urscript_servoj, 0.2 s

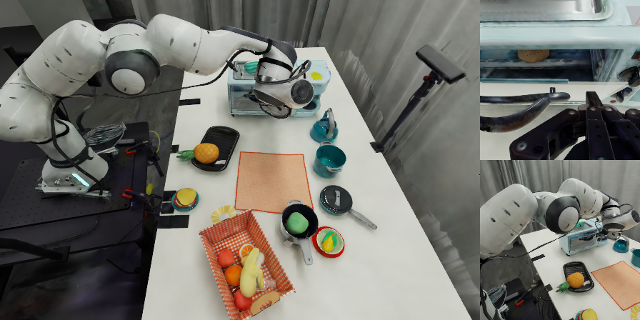R joints -4 57 4 -64 53 118 72, 798 146 155, 15 74 -66, 98 -21 -2, 0. Camera 463 -626 793, 12 60 -79, 98 -20 -1
servoj([-0.0710, 0.9986, 0.0758, -1.1205, 0.9264, 2.0678, 1.2609])
rq_move(255)

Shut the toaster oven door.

servoj([-0.0555, 0.9988, 0.0915, -1.1149, 0.9458, 2.0964, 1.2763])
rq_move(254)
